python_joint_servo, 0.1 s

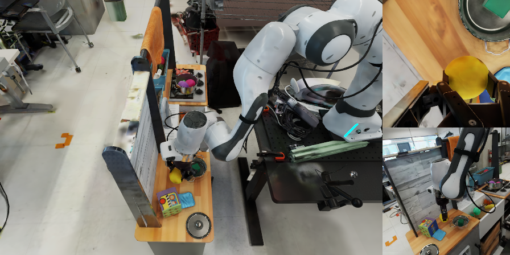R joints 9 60 7 -91 -22 162 -28, 679 195 64, 19 2 -98, -85 51 -15, 53. Camera 620 634 895, 1 -64 -77, -100 -3 1
arm.servo_j([0.148, 1.046, 0.120, -1.590, -0.390, 2.824, -0.484])
arm.gripper.move(0.053)

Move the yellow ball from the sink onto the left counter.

arm.servo_j([0.185, 1.118, 0.088, -1.491, -0.397, 2.809, -0.466])
arm.gripper.move(0.012)
